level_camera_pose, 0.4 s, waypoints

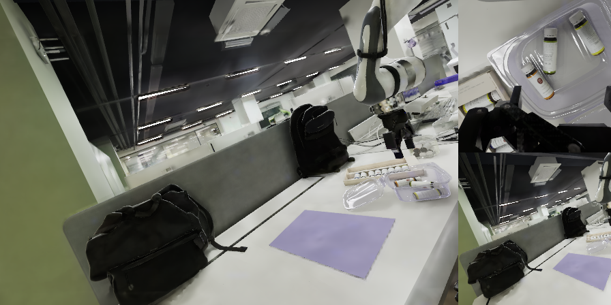R 568 291 672, 0 100 0, -90 0 -43, 83. Camera 430, -2 6 100, 92 39 0
R642573418500600500410500457083

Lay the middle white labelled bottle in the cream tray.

R642575417500600500410500456043
